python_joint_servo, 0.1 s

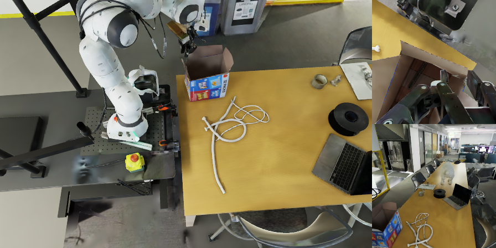R joints 34 -5 14 -133 3 116 13, 288 330 342, -18 -14 -97, -54 84 -2, 32. Camera 259 -599 1319, 2 45 -89, 100 -4 -1
arm.servo_j([0.585, -0.087, 0.247, -2.315, 0.055, 2.017, 0.223])
arm.gripper.move(0.032)

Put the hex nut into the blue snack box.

arm.servo_j([0.623, -0.076, 0.278, -2.308, 0.059, 1.961, 0.213])
